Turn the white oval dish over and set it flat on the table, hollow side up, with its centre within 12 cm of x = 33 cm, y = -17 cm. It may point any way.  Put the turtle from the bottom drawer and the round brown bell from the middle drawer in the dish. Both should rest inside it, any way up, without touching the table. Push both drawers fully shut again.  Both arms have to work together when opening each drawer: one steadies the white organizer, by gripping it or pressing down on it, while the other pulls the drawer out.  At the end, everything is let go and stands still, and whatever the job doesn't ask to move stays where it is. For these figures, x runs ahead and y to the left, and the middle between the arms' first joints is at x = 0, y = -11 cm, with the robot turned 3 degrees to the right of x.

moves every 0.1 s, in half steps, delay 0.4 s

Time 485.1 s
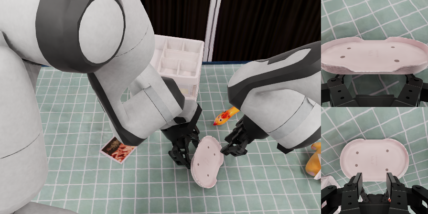C546 R546662372465593515460500408036e570534271 L528690379551583478460501408066e464544332

R511494496495500491500e476506491 L466504513510500524500
R511496496496500495500 L460500513512500530500
R506498498 L468468510510500524500
L479440507505500515500
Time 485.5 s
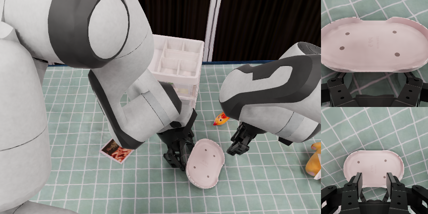C546 R550660371478597510460500408036e566536266 L524695382546587481460501408066e465546335

L478424505503500510500
L481454500501500508500
L485460500502500508500
L484450503503500510500
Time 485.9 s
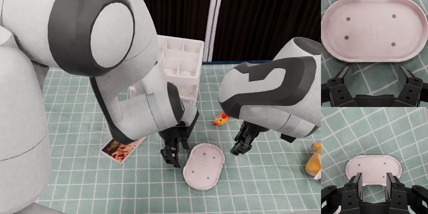C546 R551660370481598508460500408036e563536265 L519689384532594487460501408066e466543329

L481430506504500511500
L483450499501500508500
L487470500502500506500
L488476502502500506500
